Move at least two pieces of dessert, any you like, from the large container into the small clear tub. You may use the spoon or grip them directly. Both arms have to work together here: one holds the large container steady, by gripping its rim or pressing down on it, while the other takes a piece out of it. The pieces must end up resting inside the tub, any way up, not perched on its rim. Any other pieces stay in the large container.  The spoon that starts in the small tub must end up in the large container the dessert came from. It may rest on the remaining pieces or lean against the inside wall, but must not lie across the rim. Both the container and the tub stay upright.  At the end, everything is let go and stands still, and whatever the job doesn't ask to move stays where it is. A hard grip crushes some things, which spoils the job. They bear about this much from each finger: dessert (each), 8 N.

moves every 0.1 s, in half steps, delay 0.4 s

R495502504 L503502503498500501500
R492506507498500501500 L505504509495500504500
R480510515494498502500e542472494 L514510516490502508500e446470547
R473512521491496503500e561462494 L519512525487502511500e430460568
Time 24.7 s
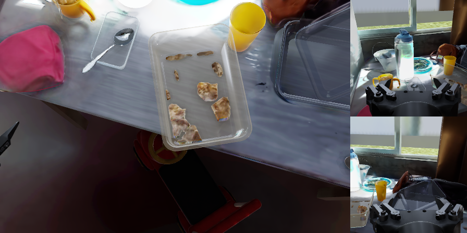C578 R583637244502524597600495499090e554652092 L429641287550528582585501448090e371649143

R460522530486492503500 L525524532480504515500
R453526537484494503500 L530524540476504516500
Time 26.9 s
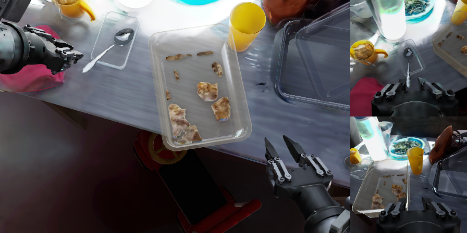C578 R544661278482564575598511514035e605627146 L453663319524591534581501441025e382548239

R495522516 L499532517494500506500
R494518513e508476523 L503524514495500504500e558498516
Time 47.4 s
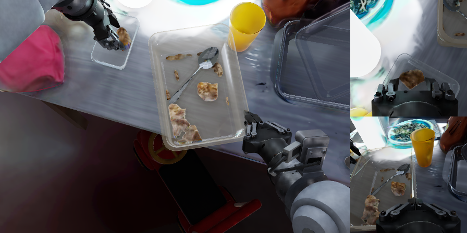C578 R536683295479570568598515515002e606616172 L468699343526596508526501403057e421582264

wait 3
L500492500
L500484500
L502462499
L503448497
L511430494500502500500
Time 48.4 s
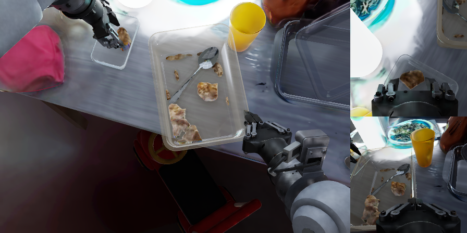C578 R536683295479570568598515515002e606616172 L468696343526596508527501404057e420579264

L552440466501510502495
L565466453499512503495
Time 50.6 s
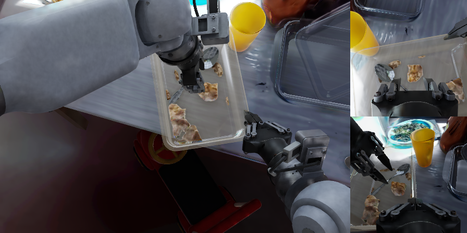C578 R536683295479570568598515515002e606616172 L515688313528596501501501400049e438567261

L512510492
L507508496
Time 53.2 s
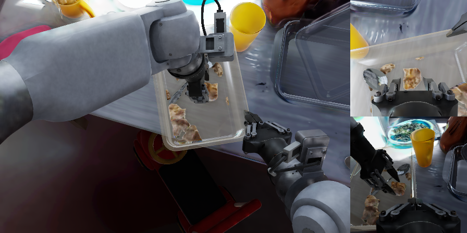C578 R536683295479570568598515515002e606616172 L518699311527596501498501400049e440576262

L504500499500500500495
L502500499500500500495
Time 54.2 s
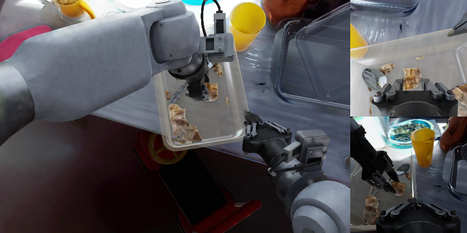C578 R536683295479570568598515515002e606616172 L518700311527596500499501400036e440577262

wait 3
L500492500
L500486500
L492468503
L483454506500504500500
L465438516500508500500
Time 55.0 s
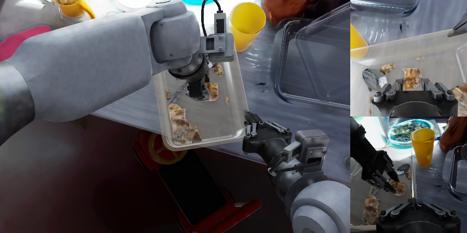C578 R536683295479570568598515515002e606616172 L518699311527596500499501400036e440577262

L451432523500510500500
L432432531502514499500
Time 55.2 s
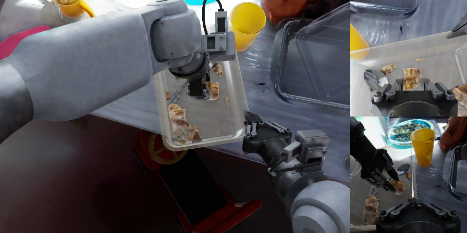C578 R536683295479570568598515515002e606616172 L518697311527596500498501400036e440575262

L423432534502518499500
L420452533501516502500
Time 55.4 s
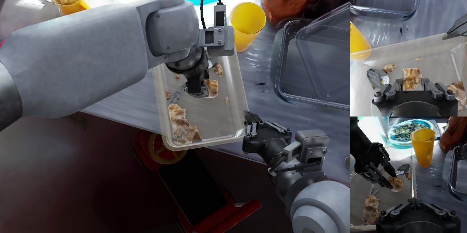C578 R536683295479570568598515515002e606616172 L517692311527596499496500400036e438572262

L427468535501514502500e456498500
L435478528501512502500e459506503
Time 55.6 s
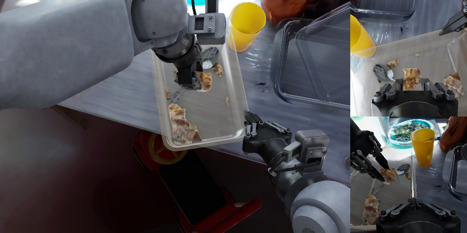C578 R536683295479570568598515515002e606616172 L512685313528596498491500400036e434567261

L440484528499512498500
L437490527499516498500
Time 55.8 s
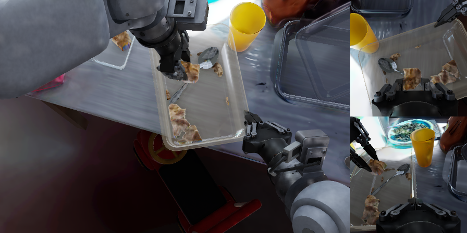C578 R536683295479570568598515515002e606616172 L504678316528596496484501401036e430564260

L429496532500514500500
L424504532501514502500
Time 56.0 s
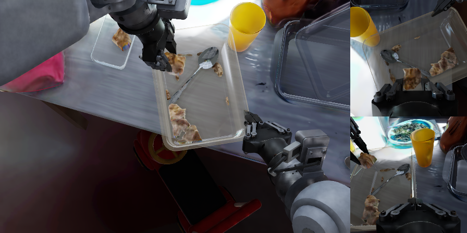C578 R536683295479570568598515515002e606616172 L497676319526596495479501402036e426563260

L426506531501514502500
L426508531501514502500
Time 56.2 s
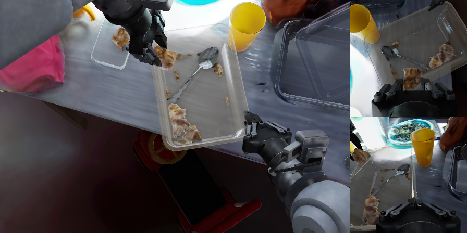C578 R536683295479570568598515515002e606616172 L492674321527596493473501404036e423564260

L429520532500512500500
L435530528500510500500
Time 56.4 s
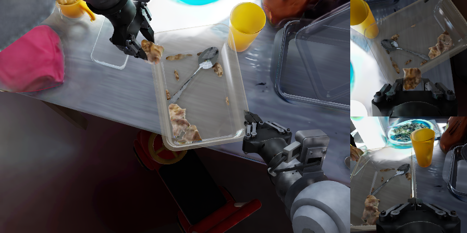C578 R536683295479570568598515515002e606616172 L485673324527596492467501406036e421565261

L442532521501508502500
L466518511
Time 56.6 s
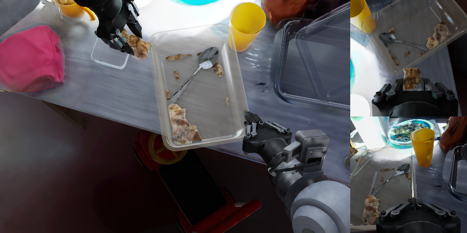C578 R536683295479570568598515515002e606616172 L479673327526596490461501408036e420567261

L475520508501504502500
L479526507
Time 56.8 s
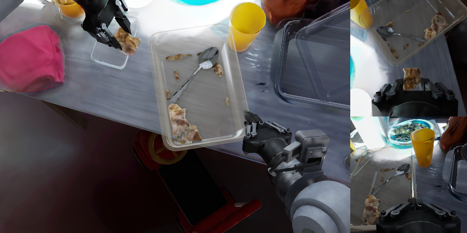C578 R536683295479570568598515515002e606616172 L473675330526596489457501410036e419570262

L478530505
L484526503498502501500
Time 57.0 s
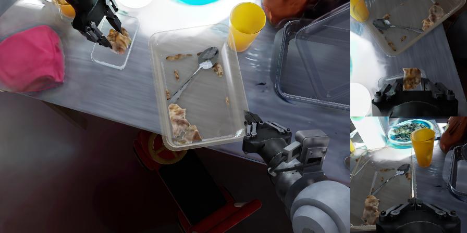C578 R536683295479570568598515515002e606616172 L468678332525596488454501411036e418572262

L487520504
L489518504500502500500
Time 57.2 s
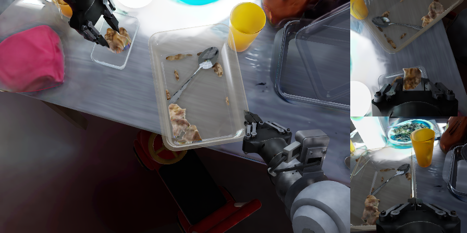C578 R536683295479570568598515515002e606616172 L467679332525596489453502412036e418574263

L492514503
L491514503501502502500
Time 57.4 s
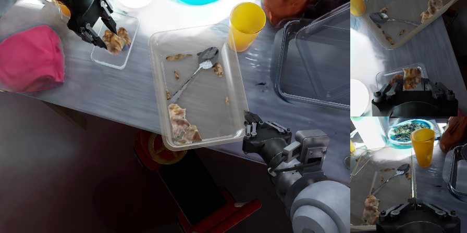C578 R536683295479570568598515515002e606616172 L465682333525596488452501412036e418576263

L489516504
L492512503
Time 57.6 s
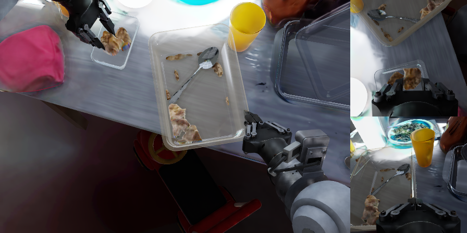C578 R536683295479570568598515515002e606616172 L464684333525596488452501412036e419578263

L494508500
L496502499
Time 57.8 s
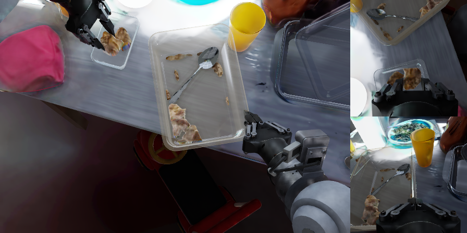C578 R536683295479570568598515515002e606616172 L463685333525596488451501413036e419579263

L496502499
L496502499
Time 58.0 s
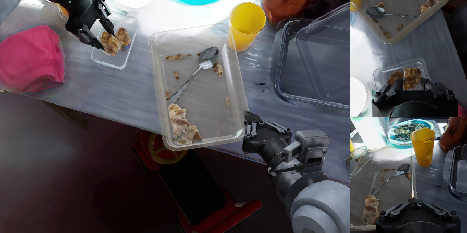C578 R536683295479570568598515515002e606616172 L463686334524596488451501413036e419579263

L496502499
L496502501
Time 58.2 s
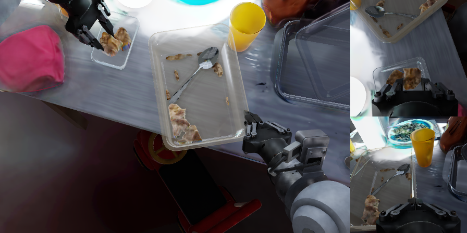C578 R536683295479570568598515515002e606616172 L463686334524596488451501413036e419580264

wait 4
L499510498
L500518500
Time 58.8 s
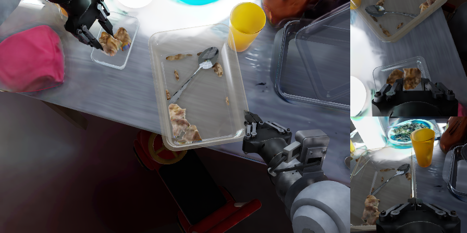C578 R536683295479570568598515515002e606616172 L462686334524596488451501413036e419580264

L500530500
L501534502
L500532500
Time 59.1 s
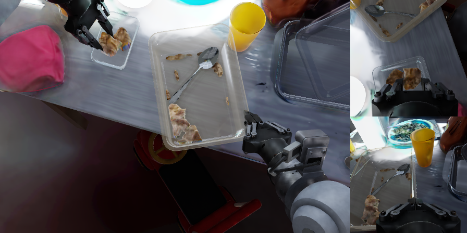C578 R536683295479570568598515515002e606616172 L462687334524596488451501413036e419580264

L500516500
L501512502
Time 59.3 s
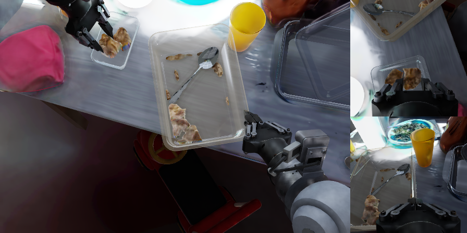C578 R536683295479570568598515515002e606616172 L462689334524596487451501413036e419581264

L503514503
L503516501
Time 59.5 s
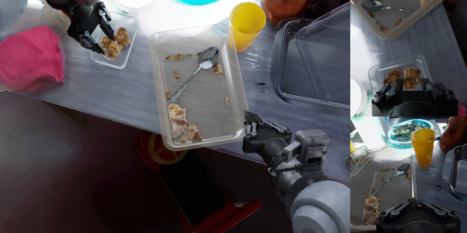C578 R536683295479570568598515515002e606616172 L462692334524596487451501413036e420584264

L503514501
L503514501
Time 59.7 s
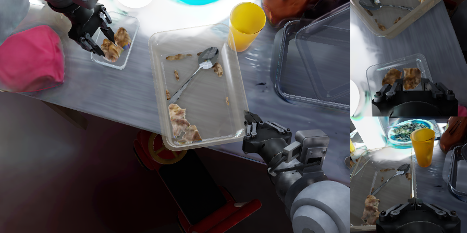C578 R536683295479570568598515515002e606616172 L462694334524596487451501413036e420585264

L503514501
L503510501
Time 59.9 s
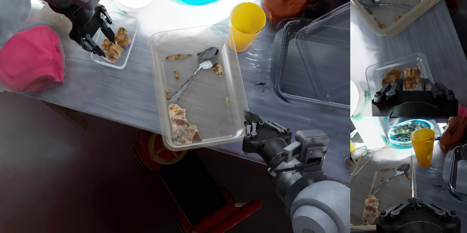C578 R536683295479570568598515515002e606616172 L462695334524596487451501413036e421586264

L503504501499500498506
L503500501499500498506
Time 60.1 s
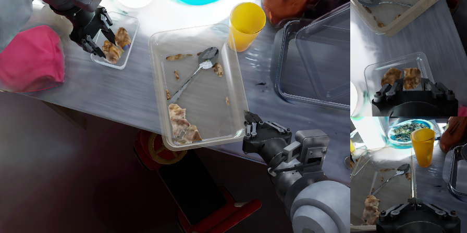C578 R536683295479570568598515515002e606616172 L462697334524596487451501413036e421587264

L503498501
L504498501
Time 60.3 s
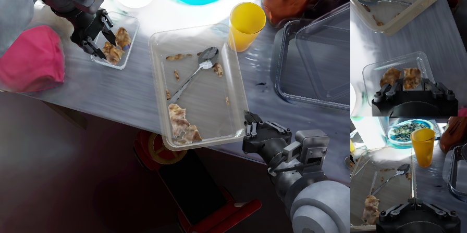C578 R536683295479570568598515515002e606616172 L462698334524596487451501413036e421588264

L504498501
L504500501
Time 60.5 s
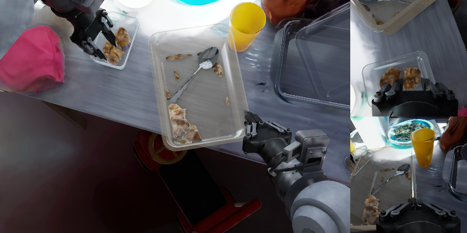C578 R536683295479570568598515515002e606616172 L462699334524596487451501413039e422589264

hold
hold
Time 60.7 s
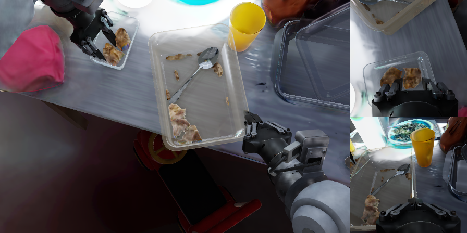C578 R536683295479570568598515515002e606616172 L462699334524596487451501413041e422589264

hold
hold
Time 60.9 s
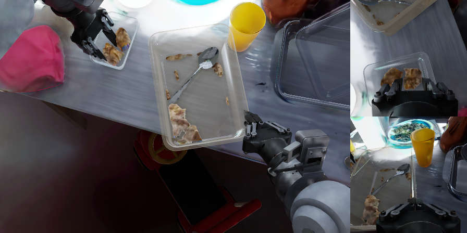C578 R536683295479570568598515515002e606616172 L462698334524596487451501413041e422589264

R500500500500500500531 L500494500
R500500500500500500531 L500488500
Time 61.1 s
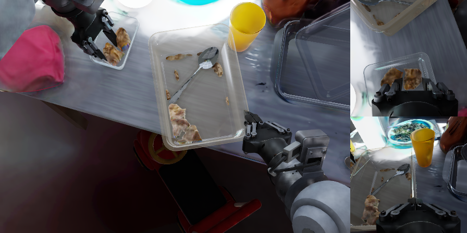C578 R536683295479570568598515515002e606616172 L462699334524596487451501413041e422589264

R500500500500500500523 L500476500
R500500500500500500506e503484508 L498468501
R502492493e507476502 L496454499
R506484487 L495446497
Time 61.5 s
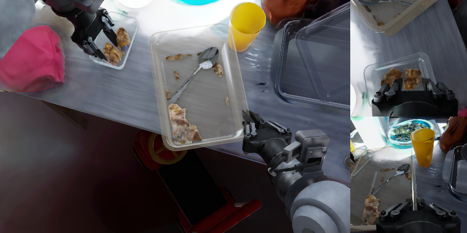C578 R536683295479570568598515515018e606616172 L463698334524596487450501413041e422589264

R508466474 L491440492
R511452463 L489440485
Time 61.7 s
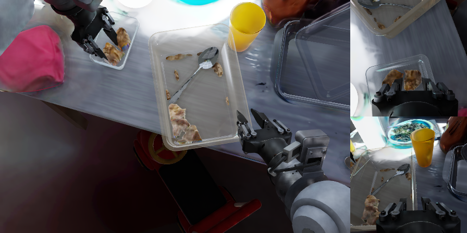C578 R536683295479570568598515515031e607615172 L463696334524596487450501413041e421587264

R513440458 L487440473
R510438454 L486442465
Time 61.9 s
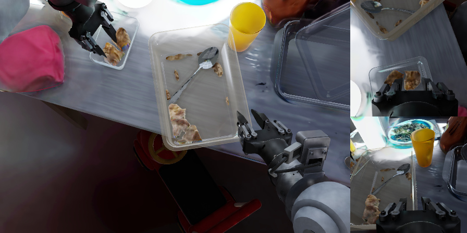C578 R536682294479570568598515515031e607613172 L463691333525596487451501413041e420583264

R510436453 L485442456
R510436454 L484442453
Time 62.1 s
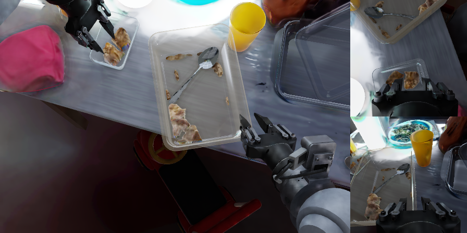C578 R537679291479570568598515515031e609611169 L463685333525596487451501413041e417578263

R506462473 L490466470
R499486492e504482492 L494490489
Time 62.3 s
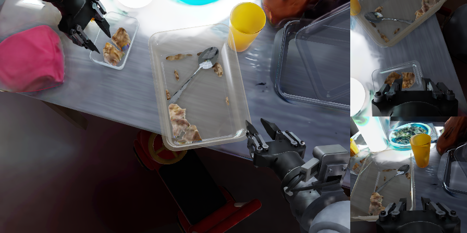C578 R539673286479570568598515515031e610608164 L462678330525596487451501413041e414571261

Re501488504 L494504496
L494502500
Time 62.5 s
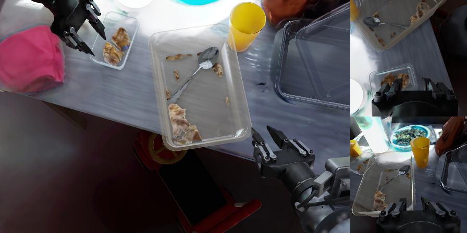C578 R540667282479570568598515515031e612605159 L460673326525596487451501413041e409565259

L494502500
L494502500
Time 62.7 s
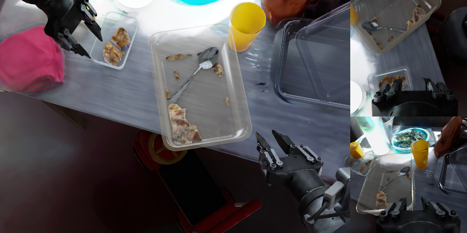C578 R541663280479570568598515515031e612603157 L460669323525596487450501413041e407562257

L496502499
hold
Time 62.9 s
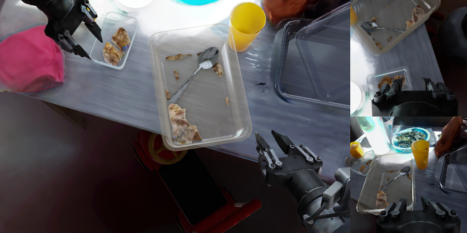C578 R541663280479570568598515515031e612602157 L460669323525596487450501413041e407562257

hold
hold
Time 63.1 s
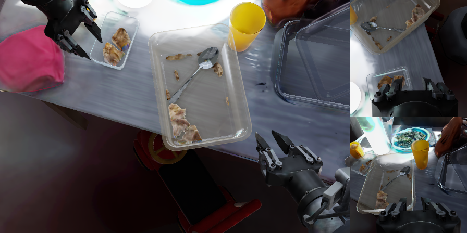C578 R541663279479570568598515515031e612602157 L460670323524596487450501413041e407562257

hold
hold
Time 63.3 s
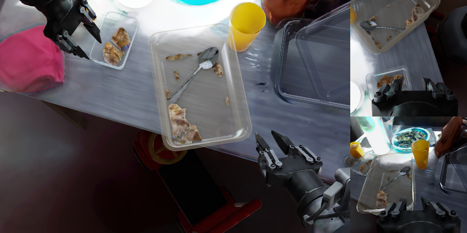C578 R541663279479570568598515515031e612602157 L459670323524596487451501413041e407562257

hold
hold
